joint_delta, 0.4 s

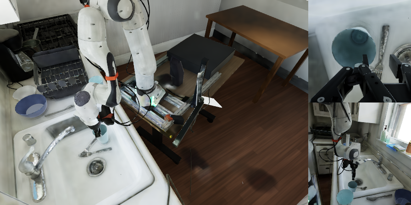R joints -35 11 31 -154 -34 157 56, 381 -14 -18, -7 -12 -99, 46 87 -14, 40. Camera 596 597 864, -51 -44 -74, -66 75 0

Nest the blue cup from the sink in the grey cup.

R501499498494495508507501
